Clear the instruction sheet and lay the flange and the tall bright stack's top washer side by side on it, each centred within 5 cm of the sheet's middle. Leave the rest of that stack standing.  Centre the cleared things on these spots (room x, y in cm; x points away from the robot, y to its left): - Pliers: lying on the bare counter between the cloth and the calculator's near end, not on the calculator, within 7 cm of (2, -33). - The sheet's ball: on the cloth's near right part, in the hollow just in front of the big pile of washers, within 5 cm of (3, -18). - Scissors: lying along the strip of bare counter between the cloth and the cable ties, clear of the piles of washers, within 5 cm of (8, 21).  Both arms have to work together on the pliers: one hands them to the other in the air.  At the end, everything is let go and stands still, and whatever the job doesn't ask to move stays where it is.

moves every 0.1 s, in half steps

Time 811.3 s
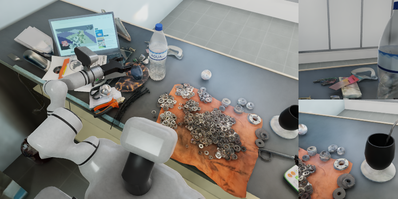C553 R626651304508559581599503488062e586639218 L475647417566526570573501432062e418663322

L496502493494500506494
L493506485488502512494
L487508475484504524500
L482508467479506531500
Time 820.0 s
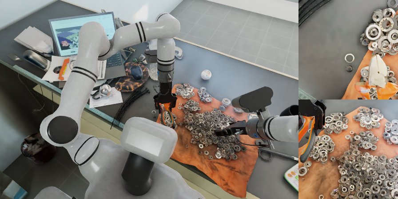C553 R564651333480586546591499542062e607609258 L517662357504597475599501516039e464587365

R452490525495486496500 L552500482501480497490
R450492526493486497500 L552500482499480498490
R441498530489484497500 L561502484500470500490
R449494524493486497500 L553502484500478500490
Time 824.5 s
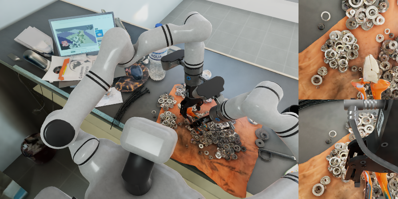C553 R546662345477591536584500555045e600610282 L540655352510598484585500553061e481584355

R528502473500502500490 L467472518513502506500
R546504457500506500490 L448486523510502505500
R557504451499508498490 L437496527510502505500
R553506453497508499490 L440502525508500505500
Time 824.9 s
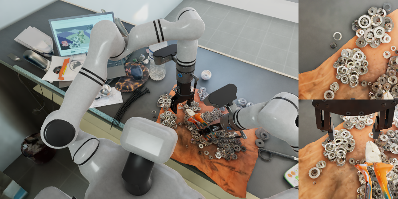C553 R554662337478590537585500552045e604612272 L530653356505599491586500552061e474580357

R552506454497506499490 L440502525507500503500
R553506449499508498490 L437504527508500502500
R551506452499508498490 L440504525508500502500
R551508452497506499490 L442502524509502504500
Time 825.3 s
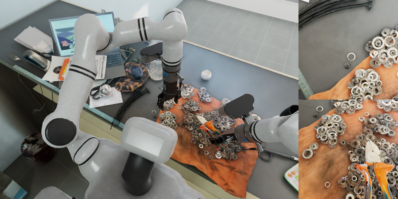C553 R563663329479590538587499549045e606614259 L518654360503600496586500550061e464578361

R555506448498508501490 L436502525508502505500e449502517
R549506451497508499490 L442502524507500503500e451506516
R548508449497508499490 L438506524508498505500
R550506448498506501490 L435506524509500504500
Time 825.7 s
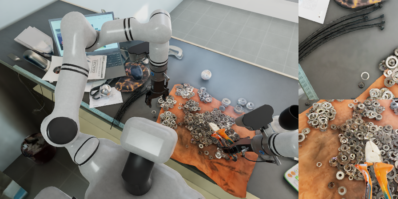C553 R573663320481590539589499546045e606616246 L506655364499600502587500549061e454578364

R547510450497508499490 L441504522507500503500
R548508452497508499490 L442502524507500503500
R550506448498506501490 L436502525509500504500
R548506452497508502490 L441502522509500504500
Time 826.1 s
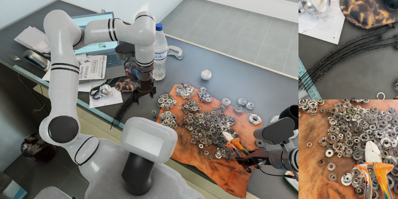C553 R583664311483590539591499542045e603618234 L493656369496600507587500548061e444577364

R545508451497508502490 L441504522508500502500
R547506447498508501490 L438504524508502502500
R543506452498508501490 L439504523508500505500
R542508453499508503490 L439502523508500505500e452504494
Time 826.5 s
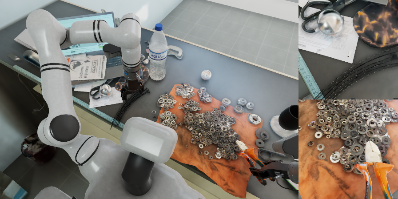C553 R592665302485591539592499538045e600619226 L483657372494599512588500548061e435576363

R545508451499508503490 L436504525509502504500
R540510454497508502490 L436506523508500505500
R536522459498508501490 L439508523508498505500
R538532458500508500490 L438512529510500505500
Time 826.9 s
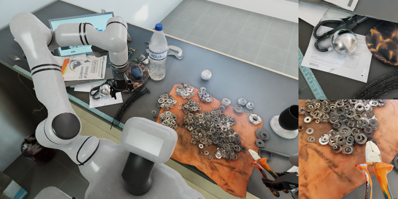C553 R602668293487591540594499534045e595622219 L470659378491598519589500546061e425576360

R523526469499506503490 L456510520507500503500
R523528472499506503490 L459514521507500503500
R529538468499508503490 L454518528510502505500
R528540469499508503490 L442522531511502507500
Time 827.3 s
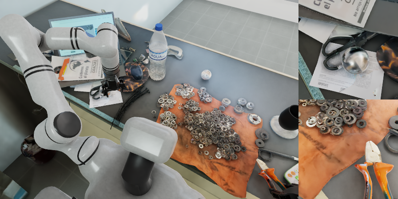C553 R608675287488591540596500530045e592626216 L460662383488596525590500544061e419575357

R513530480501506502490 L441524530511502507500
R505518492 L451520523510500505500
R501510497 L464514518507500503500
R498504501500498500517 L482506509
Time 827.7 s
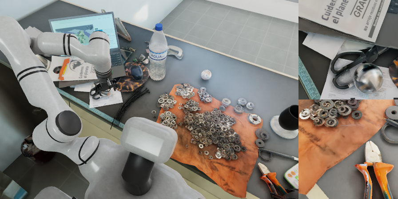C553 R609678285489590541596499528045e590628214 L452665387485594531590500544061e414575354

R497502499498498501517 L490502504e494508501
R497502499498500501515 Le498508504
L497504499
hold
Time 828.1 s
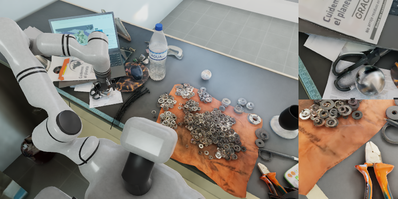C553 R609678285488591541596500528060e590628215 L452665388485594531590500544061e413576354

hold
hold
R499486498
R499470498
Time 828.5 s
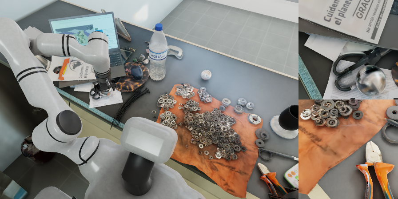C553 R609678285488591540596500527060e590627215 L451665387485594531590500544061e413576354

R501458502
R501460502
R500464500
R500472500
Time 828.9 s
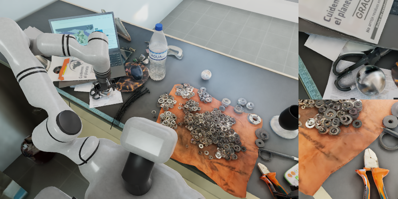C553 R609670285488591540596500528060e592622215 L451665388485594531590500544061e413576354

R500478500
R501480502
R501484502
R501484502
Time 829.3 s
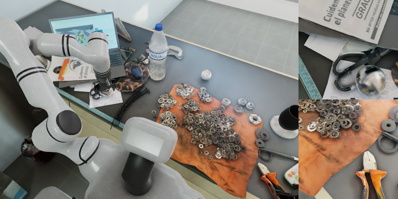C553 R609666285488591540596500528060e593620215 L451665388485594531590500544061e413576354

R498486501e500480493
R498486501e500478493
R502488499
R503494501
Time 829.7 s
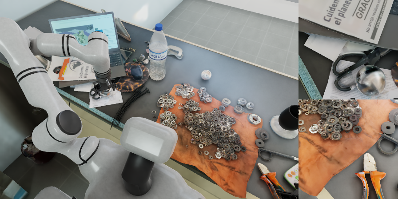C553 R609664285488591540596500528060e593617215 L451665388485594531590500544061e413576354

hold
hold
hold
L498502504
L496506509
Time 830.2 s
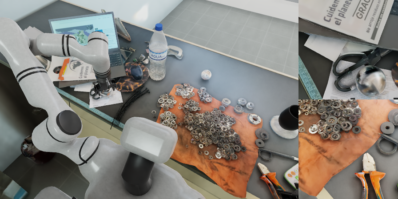C553 R609664285488591540596500528060e593617215 L451666388485594531590500544061e413576354

L496506509
L496508509
L495508510
L496508509
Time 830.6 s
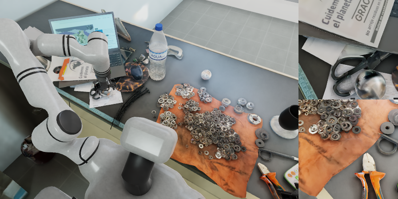C553 R609664285488591540596500528060e593617215 L451667390485594531590500544061e412577354

L494508509
L495508510
L495508510
L496508509
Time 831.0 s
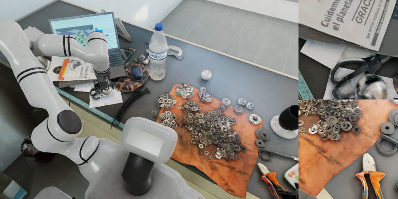C553 R609664285488591540596500528060e593617215 L450668392485594531590500544061e412578355

L496508509
L495508508
L495510508
L495512508
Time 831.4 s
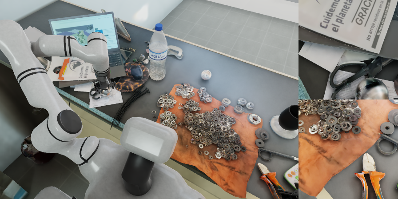C553 R609664285488591540596500528060e593617215 L449670394485594531590500544061e412579355

L495510508
L496512505
L494512506
L496512505
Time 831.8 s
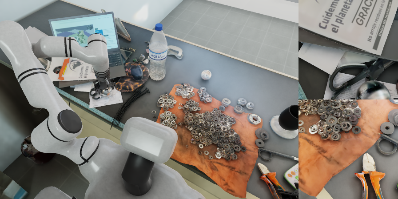C553 R609664285488591540596500528060e593617215 L449672395485594531590500544061e411580356

L495512508
L497512507
L496510505
L496512505
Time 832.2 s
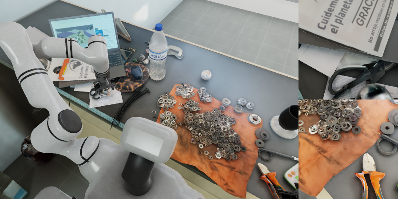C553 R609664285488591540596500528060e593617215 L448674396485594531590500544061e411581356

L495514508
L494512506
L497506502
hold
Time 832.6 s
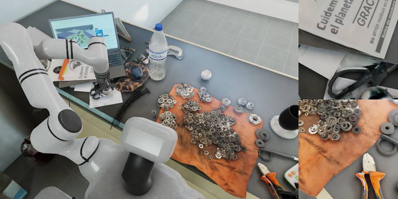C553 R609664285488591540596500528060e593617215 L447676397485594531590500544061e411582356

hold
hold
L500500500500500500460
L500500500500500500460
L500500500500500500460
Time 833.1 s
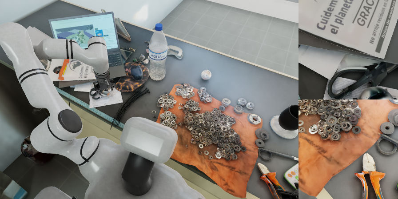C553 R609664285488591540596500528060e593617215 L447676397485594531590500544055e411582356

L500500500500500500460
L500500500500500500460
L502478499
L503456498
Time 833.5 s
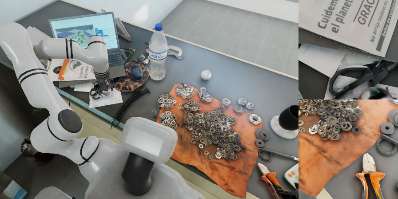C553 R609664285488591540596500528060e593617215 L447674396485594529590501544055e411581356

L507438503
L508434509
L504458507
L501480506
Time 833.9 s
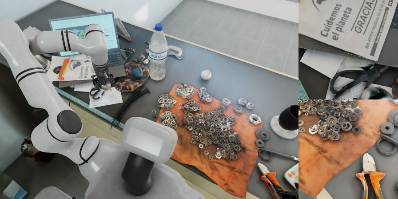C553 R609664285488591540596500528060e593617215 L448666396485594530590500544055e412577354

L500492504
L501492506
L501494506
L501494506
L500494504
